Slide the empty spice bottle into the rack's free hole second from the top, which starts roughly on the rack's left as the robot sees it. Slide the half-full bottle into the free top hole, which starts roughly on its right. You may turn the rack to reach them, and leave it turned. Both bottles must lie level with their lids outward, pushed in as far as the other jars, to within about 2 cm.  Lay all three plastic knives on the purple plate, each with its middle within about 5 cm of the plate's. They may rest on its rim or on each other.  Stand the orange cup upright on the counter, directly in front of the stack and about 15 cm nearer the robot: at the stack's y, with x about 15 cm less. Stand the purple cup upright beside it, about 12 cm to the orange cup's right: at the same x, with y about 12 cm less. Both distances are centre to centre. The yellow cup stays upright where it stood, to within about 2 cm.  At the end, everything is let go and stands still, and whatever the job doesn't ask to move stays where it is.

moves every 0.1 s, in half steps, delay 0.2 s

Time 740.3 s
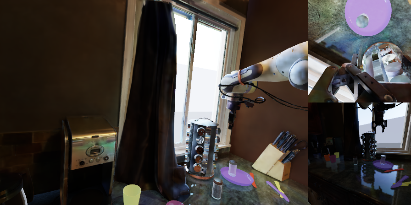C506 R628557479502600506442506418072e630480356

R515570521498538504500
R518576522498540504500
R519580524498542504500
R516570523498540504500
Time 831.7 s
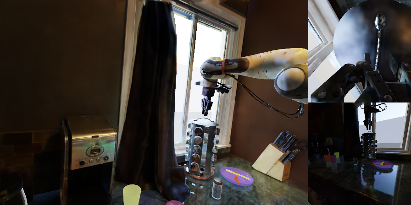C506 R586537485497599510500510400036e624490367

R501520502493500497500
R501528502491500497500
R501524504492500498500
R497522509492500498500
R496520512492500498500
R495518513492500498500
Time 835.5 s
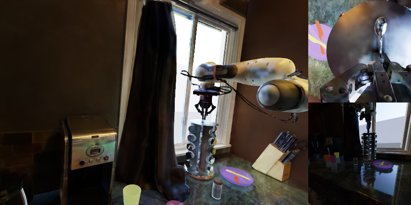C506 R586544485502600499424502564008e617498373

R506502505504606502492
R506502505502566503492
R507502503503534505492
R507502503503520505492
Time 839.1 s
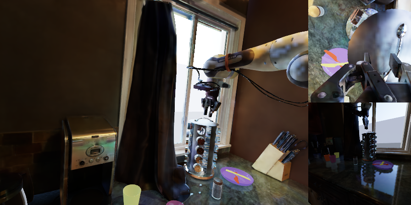C506 R588539470497600508452492587036e623477349

R517534398503466501500
R518536395503464501500
R518542395503460501500
R517538408504466499500
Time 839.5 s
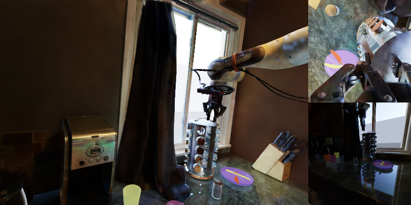C506 R589543459497600506438493578036e627473340

R516548411503464498500
R516554411503460498500
R514550425504466499500
R513558430504464499536
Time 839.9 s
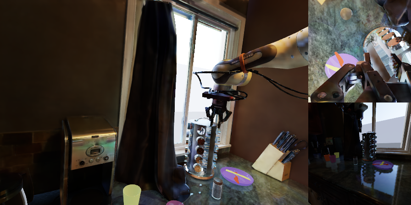C506 R591550447498600503422496563036e630470331

R512566433504460499536
R512558443503466501532
R510566447503466501523
R510572452504464499515
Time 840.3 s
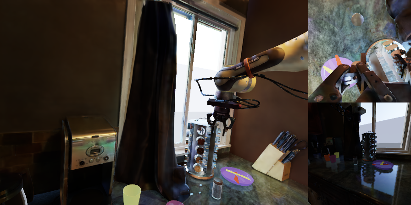C506 R591558440498600501413498549057e632469327

R508566458504468499506
R509574460504466499500
R508580463504464499500
R507574468503466501500
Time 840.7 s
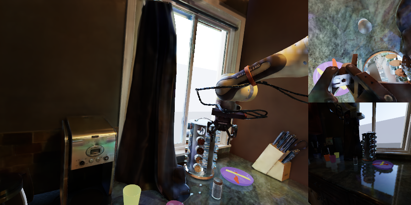C506 R592568435499600500405500532072e632468326

R507582471503466501500
R507588475503468501500
R507590478503468501500
R506568484504478499500
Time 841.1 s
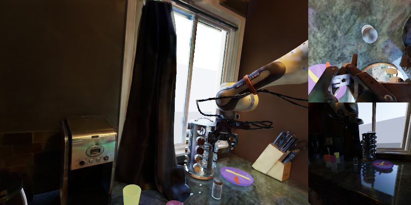C506 R592580430500600499401500515072e632469327

R505560489506486501500
R504550495506492501500
R505546497504494502500
R505542497504496502500
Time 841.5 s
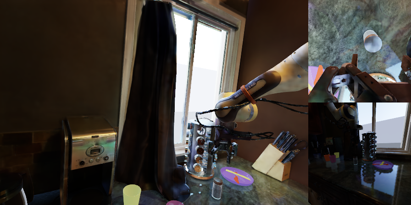C506 R592591428501600498400501504072e630470331

R505538497504498502500
R503532498505498504500
R503526498505498504500
R503524498505500504500
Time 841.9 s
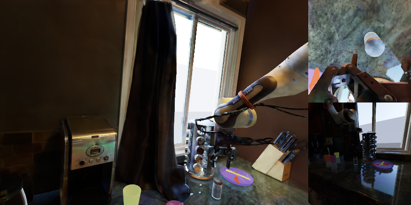C506 R593596428502600498400502501072e629470333

R504522495
R504522495
R502518496505500504500
R502512496
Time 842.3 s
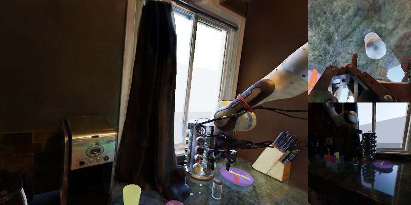C506 R593599428502600499400502501072e628471334

R502506496
R502502496
R502502496
R502502496
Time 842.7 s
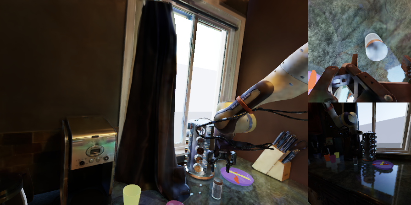C506 R593600428502600499400502500072e628471335

R504500495
R503498493
R501494494
R499492496
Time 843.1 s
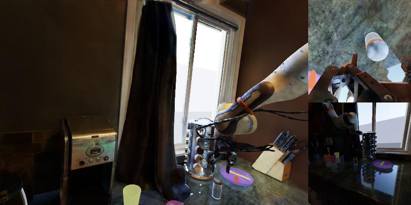C506 R593601428501600500400501500072e628471335

R498494497
R499496498
hold
hold
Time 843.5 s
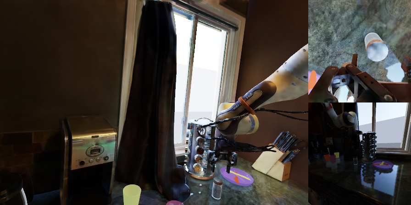C506 R593600428500600501400500501072e628470334

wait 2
R499526503
R498546504
R498550504
R497556507
R496552508
